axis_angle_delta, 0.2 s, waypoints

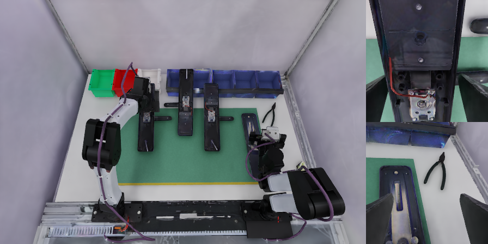R 319 -330 115, 98 -22 -4, -20 -95 22, 85. L 469 210 69, 57 -4 -82, 0 -100 5, 85. Camera -104 50 972, 48 -1 -88, -1 -100 1

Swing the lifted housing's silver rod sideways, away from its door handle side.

right position: 0.0 0.0 0.0
left position: -0.1 0.3 -0.4; rotation: 0.94 0.14 0.30 0.7
